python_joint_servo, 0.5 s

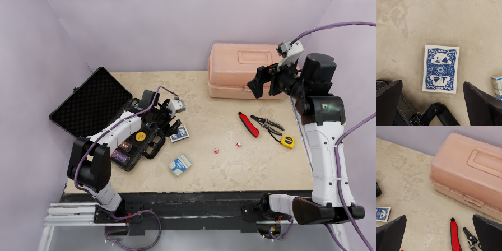R joints 0 77 98 -44 -23 -9, 374 -240 394, 84 39 -37, 42 -91 0, 90. L joints -22 101 72 -25 30 35, 367 80 102, 26 -66 -71, -92 -39 2, 82. Camera -83 7 925, 47 0 -88, -1 -100 -1
right.servo_j([0.003, 1.351, 1.719, -0.759, -0.393, -0.161])
right.gripper.move(0.090)
left.servo_j([-0.387, 1.757, 1.252, -0.442, 0.521, 0.606])
left.gripper.move(0.082)

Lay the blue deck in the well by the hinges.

left.servo_j([-0.405, 1.794, 1.225, -0.360, 0.542, 0.623])
